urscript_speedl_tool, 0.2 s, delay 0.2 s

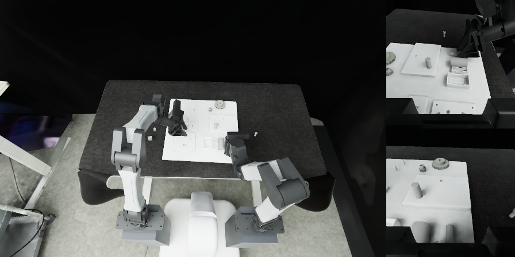R 187 950 477, -1 47 88, 100 0 1, 35. L -45 880 517, 86 50 -4, 0 -7 -100, 35. Camera 969, 0 85 52, 100 1 0

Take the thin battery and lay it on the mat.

speedl(in_tool([0.000, 0.000, 0.000, 0.00, 0.00, 0.00]), a=5) # right
rq_move(135) # right
speedl(in_tool([0.013, 0.000, 0.012, -0.02, -0.03, 0.01]), a=5) # left
rq_move(136) # left
